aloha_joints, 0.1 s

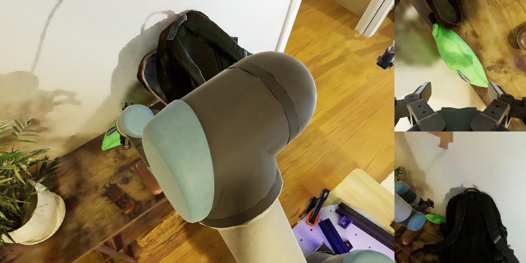R joints -180 -46 109 -187 -90 127, 695 136 454, 56 0 -83, -66 60 -45, 85. Camera 191 240 1226, 38 -31 -87, -63 -78 0
[-3.139, -0.809, 1.900, -3.259, -1.568, 2.220, 1.00]

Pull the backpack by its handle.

[-3.253, -0.923, 1.762, -2.923, -1.547, 1.813, 1.00]
